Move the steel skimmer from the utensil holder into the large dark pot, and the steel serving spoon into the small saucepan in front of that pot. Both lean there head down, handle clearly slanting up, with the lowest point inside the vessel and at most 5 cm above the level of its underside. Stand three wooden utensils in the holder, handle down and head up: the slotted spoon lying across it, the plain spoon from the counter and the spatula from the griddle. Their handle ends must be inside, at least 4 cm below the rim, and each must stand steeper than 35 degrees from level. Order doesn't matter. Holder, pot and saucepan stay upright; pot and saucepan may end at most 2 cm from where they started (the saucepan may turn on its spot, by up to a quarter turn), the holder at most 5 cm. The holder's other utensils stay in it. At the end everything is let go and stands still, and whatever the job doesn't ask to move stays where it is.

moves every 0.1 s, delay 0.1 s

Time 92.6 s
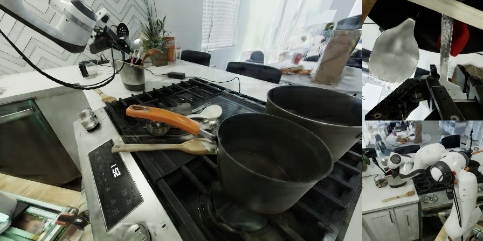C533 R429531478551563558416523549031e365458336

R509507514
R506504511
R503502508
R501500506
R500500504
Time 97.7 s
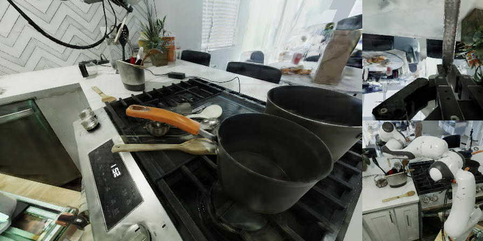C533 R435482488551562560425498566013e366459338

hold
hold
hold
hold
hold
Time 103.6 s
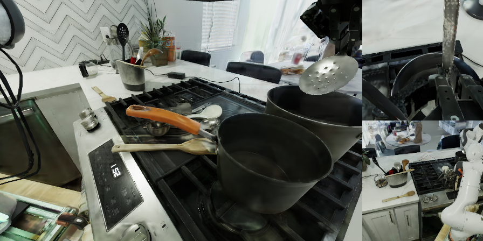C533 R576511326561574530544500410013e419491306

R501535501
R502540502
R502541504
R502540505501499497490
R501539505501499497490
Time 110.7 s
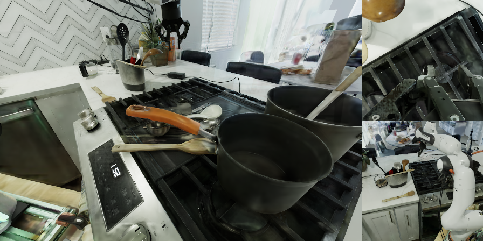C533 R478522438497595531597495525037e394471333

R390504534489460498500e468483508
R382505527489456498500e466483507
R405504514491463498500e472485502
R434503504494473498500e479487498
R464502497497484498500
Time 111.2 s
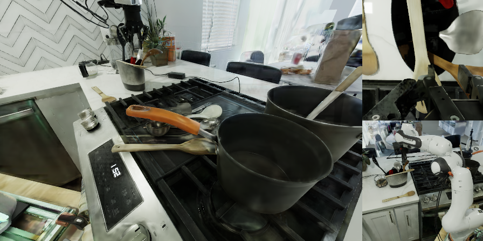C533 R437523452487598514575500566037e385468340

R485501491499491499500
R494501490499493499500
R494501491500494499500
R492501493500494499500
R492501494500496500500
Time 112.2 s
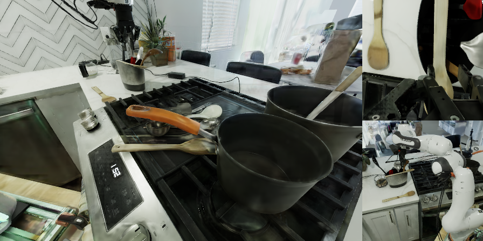C533 R434523449488599510569501572037e381465338

R501500504
R501500503
R500500503
R500500502
R500500502
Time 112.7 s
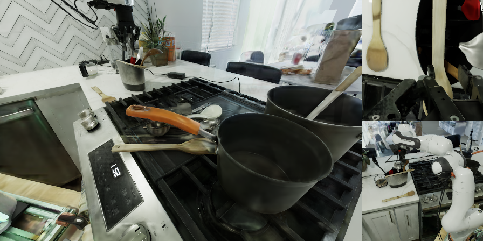C533 R434524449487598512569500572037e381465338

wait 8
R499512503
R497524504
R495535505
R493542504
R493539502
R494534500
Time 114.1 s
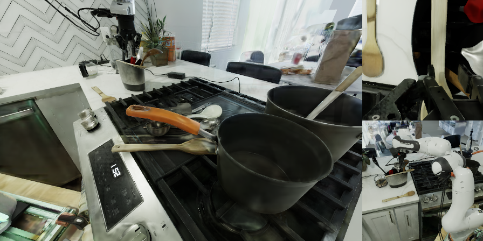C533 R433534452486598512569500572037e382466338

R495526499
R496520498
R496515498
R497511498
R498507498
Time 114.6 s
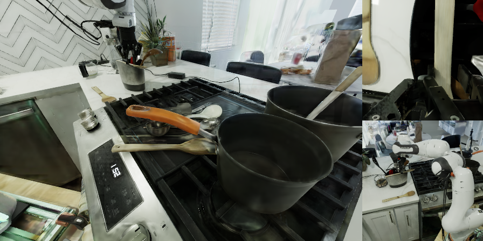C533 R431542452486598512569501572037e382466339

R498504498
R498502498
R499502497
R499502497
R499502497
R499501497
R499500497
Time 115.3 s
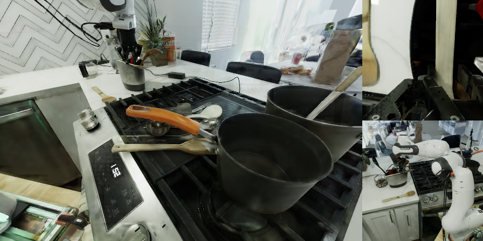C533 R431543452486598512569501572037e382466339

R499499497499501499463
R499498498499501499463
R500498498500501499466
R500498498500501499474
R501499498500501499474
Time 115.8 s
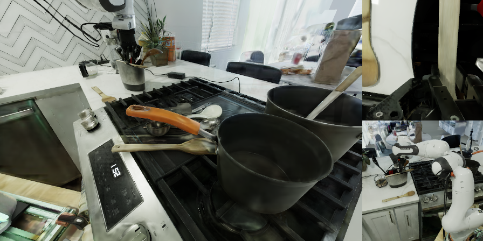C533 R431543452487598512569500572027e382466339

R501499498499501499474
R502500499
hold
hold
hold
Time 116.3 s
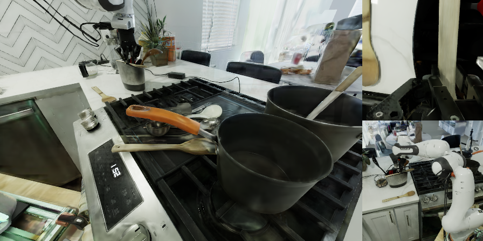C533 R431543451487598512570500572027e381465338

R500487501
R500474501
R500466503500496496490
R499464505501492493490
R498469508501487489490
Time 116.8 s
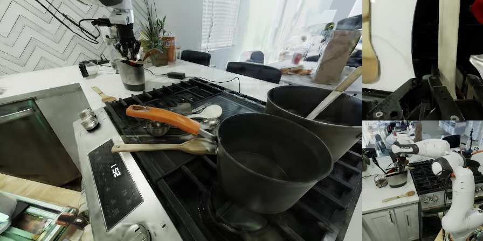C533 R431536453492599513569496572027e379464338

R496476509501482486490
R497480511501480484490
R498482514502479483490
R498484513502479482490
R498485512502478482490
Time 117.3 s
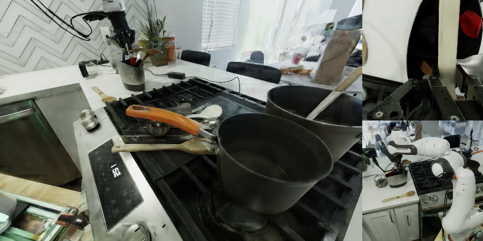C533 R430527457509598515551482584027e374462337

R498485511502478482490
R498485510502478482490
R498485510502478481490
R497485509501478481490
R496485509501479481490
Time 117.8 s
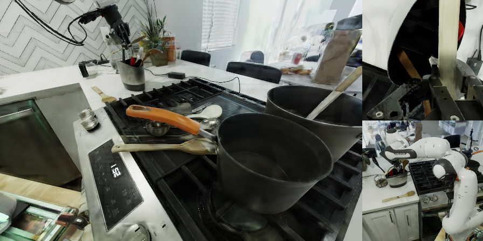C533 R430521463528593524523470592027e369459334

R496485509501479481490
R496484510501479481490
R497485510501479481490
R497485510501478481490
R496485510500478481490
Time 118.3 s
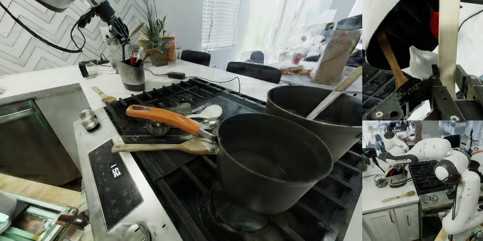C533 R429515468542584535493464593027e365456331

R497490506500484486490
R499494501499490492490
R501497499499494496490
R503498498498496497490
R503499499499497498490
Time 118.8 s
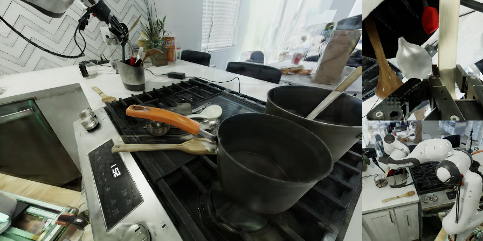C533 R427512469546579541479465591027e363455329

R504499499499497498490
R503499499
hold
hold
R498500501
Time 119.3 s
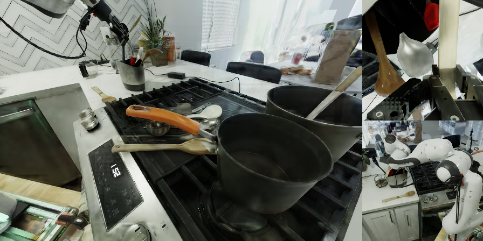C533 R429512469547578541476466591027e363455329

R498500501
hold
hold
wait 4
R499490505500495494490
R498480509500490488490
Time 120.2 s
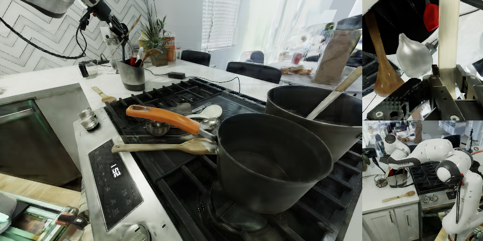C533 R428512469547578542475466591027e362455328

R497472512501486484490
R497469513501485482490
R497471512500484481490
R497474512500484480490
R498478512500483480490
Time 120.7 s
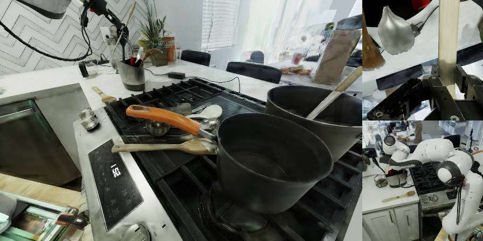C533 R427500475554565553451473583027e361454327

R499482512500483480490
R500487512500484480490
R500491512501484480490
R500496512501485481490
R499501512501485483490
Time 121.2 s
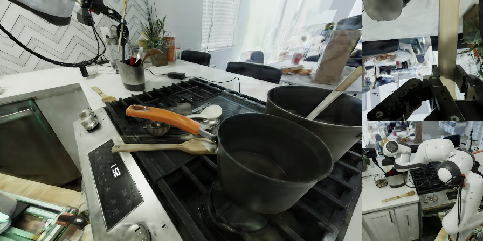C533 R426495480557549566428490569027e361454327

R499509511502488487490
R499516511502490490490
R499525509502493494490
R499532508502495496490
R498538506502497499490
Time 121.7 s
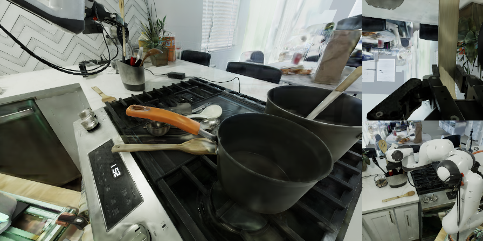C533 R425501481555539574419503559026e364455328

R497542505
R496544504
R496544503502500503490
R498544502502501502490
R499544502502502502490
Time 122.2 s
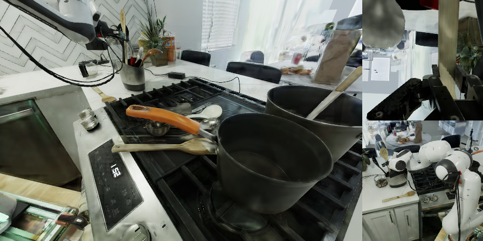C533 R423517479553540575417504556026e366456331

R500537503502502501490
R499532505503502501490
R499523506503502501490
R499518507503502500490
R500512507503502500490
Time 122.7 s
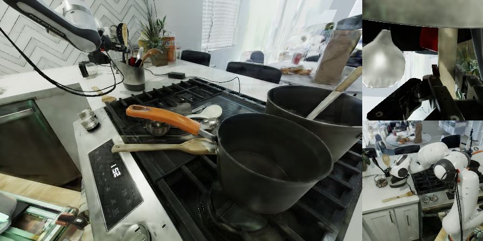C533 R423530478552541575417503556027e368458333

R500509507503502500490
R501505507503502500490
R501502508503502500490
R501500508503502500490
R501500508503502500490
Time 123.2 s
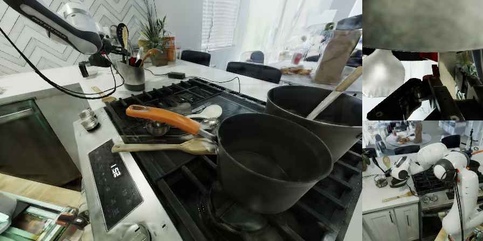C533 R422532477553540575417503556027e369458333

R501500508503502500514
R501500508503502500509
R501500507502502500509
R501500506
R502500504
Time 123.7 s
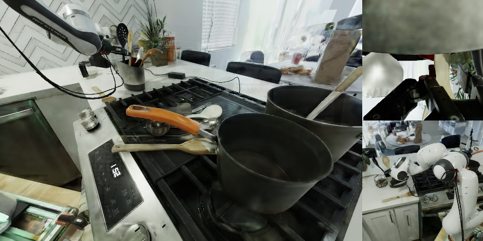C533 R422532479554539575419502558035e369458334

R502499503
R503499502
R502500501
hold
hold
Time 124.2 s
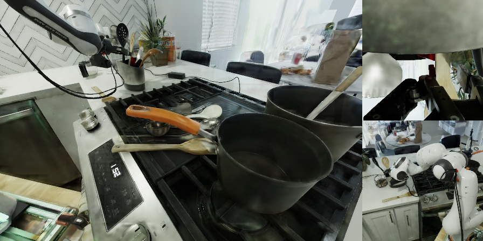C533 R423532480555538575419502558035e369459335

hold
R492493491
R486486482
R483482473498501502500
R482480465497502503500
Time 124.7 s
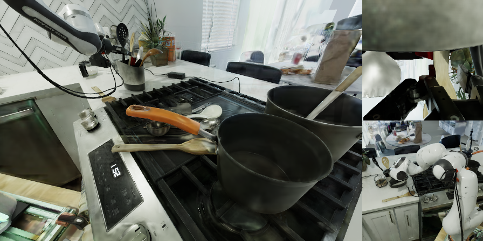C533 R421531479554539575419500559035e368458333

R488485461493505505500
R495492459490508507500
R502499460487510509500
R505505461485511510500
R508508461485511511500
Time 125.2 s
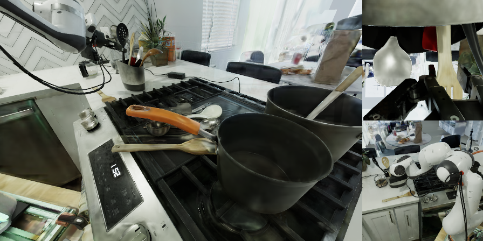C533 R420527471556552564426496567035e362454327

R510508461486511509500
R510507464488508506500
R508506467490506504500
R507505470492505502500
R507505472493504501500
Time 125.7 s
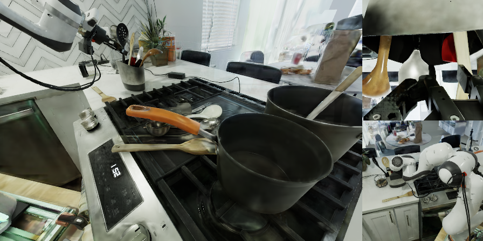C533 R424529463555566552434496575035e359453325

R506504474493504501500
R506503475494503501500
R505502476494503501500
R505501476494503500500
R504501478495503500500
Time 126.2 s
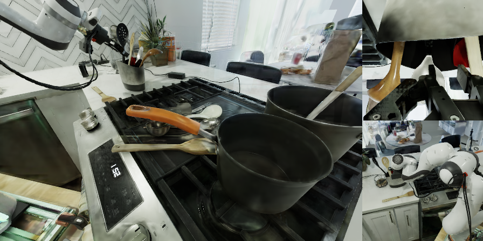C533 R426531459554570547437497578035e359453324

R502500481496502499500
R501500483496501499500
R500500484496501499500
R500500485496501498500
R500499485497501498500
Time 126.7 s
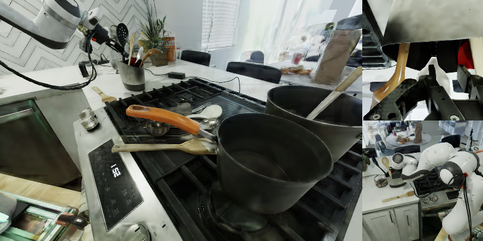C533 R427531458555571545438498579035e358452323

R499499487
R499499491
R499499495
hold
hold
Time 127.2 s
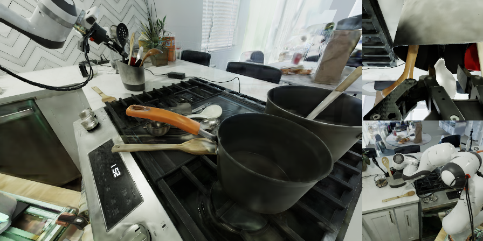C533 R427531454556571543439501579035e356452321

R500501502
R501501502
R501501502
R501501503
R500501503
R500501503
R500501503
R500501503
R507509507
R513517512
R519523517
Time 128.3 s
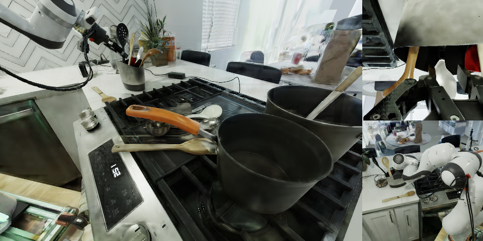C533 R427532454556571542439501579035e357452322

R524526522501499500500
R524525523
R522522523
R519517521
R515512519503500500500
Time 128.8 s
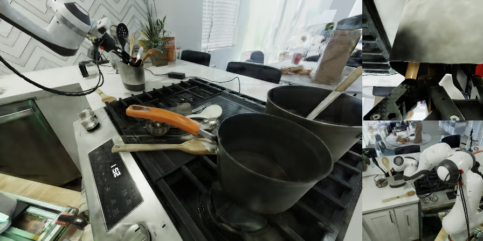C533 R434542458555572541438503579035e365455328

R512508516503500500500
R509505514503500499500
R507502511503500499500
R504500509503500499500
R503499507
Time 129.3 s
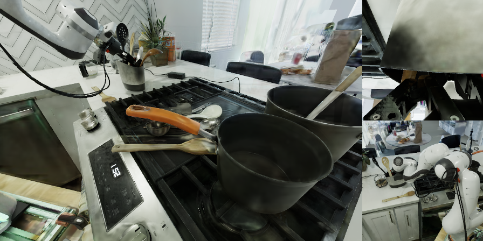C533 R436545461555573541438502579035e369457331

R502498506
R502499506
R502499506
R501500505
R500500505
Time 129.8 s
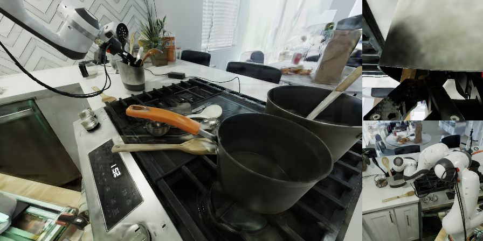C533 R437544462556571542439501579035e369458332

R500500503
hold
R500499501500499500465
R500500500500500500465
R500500499500500500468
